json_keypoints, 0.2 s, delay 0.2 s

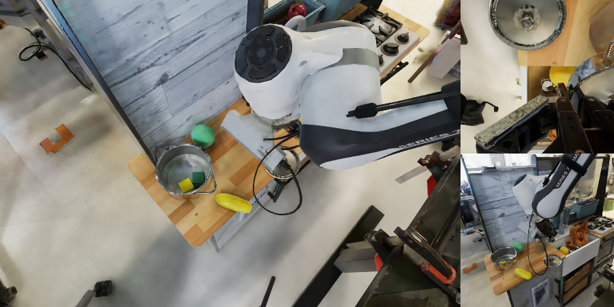R 663 98 102, 4 -43 -90, 100 5 1, 10. Camera 508 423 616, 33 -30 -90, -67 -74 0
{"arm": {"points": [658.4, 148.9, 210.6, 647.7, 96.7, 102.0, 677.8, 98.4, 102.4]}}

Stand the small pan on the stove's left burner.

{"arm": {"points": [654.2, 10.8, 234.1, 660.4, -41.3, 125.7, 679.5, -35.1, 125.7]}}
